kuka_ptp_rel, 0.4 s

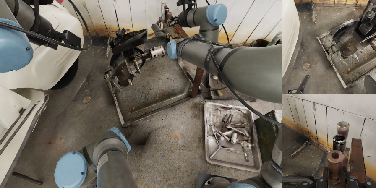R joints -66 -125 -88 0 106 -10, 796 4 443, 65 57 -50, 66 -75 1, 24. L joints -45 -54 -110 -86 72 40, 372 346 603, 46 -1 -89, 3 -100 2, 88. Camera 33 4 944, 48 14 -87, 17 -98 -7

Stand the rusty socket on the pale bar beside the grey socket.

R: PTP_REL {A1 0.00, A2 -0.23, A3 -0.18, A4 0.42, A5 0.00, A6 0.00}
R: GRIP(0.0)
